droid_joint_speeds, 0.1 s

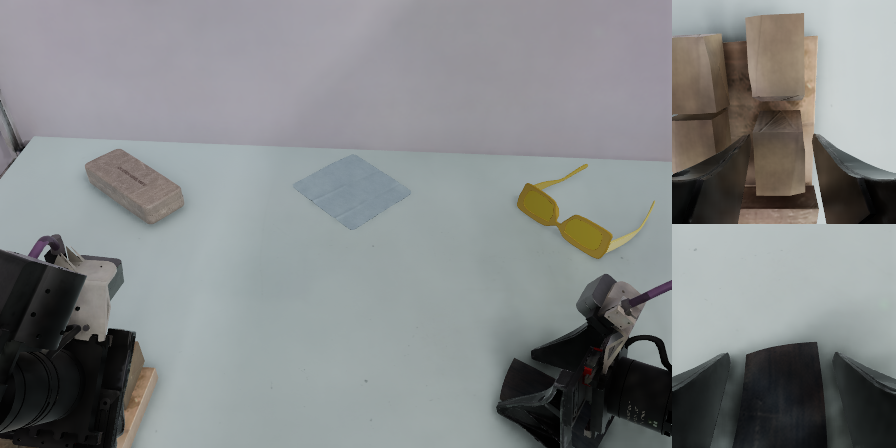R joints -3 111 23 60 -55 -22, 337 -190 19, 54 79 -27, 82 -57 -2, 85. L joints -19 65 29 -20 -12 -12, 245 250 56, 59 0 -81, -5 -100 -4, 51. Camera -34 7 565, 75 3 -67, 5 -100 1

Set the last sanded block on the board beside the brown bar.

[0.00, 0.12, -0.03, -0.30, 0.08, -0.01, 0.03, -0.03, 0.01, -0.09, -0.01, -0.05, -0.06, 0.41]
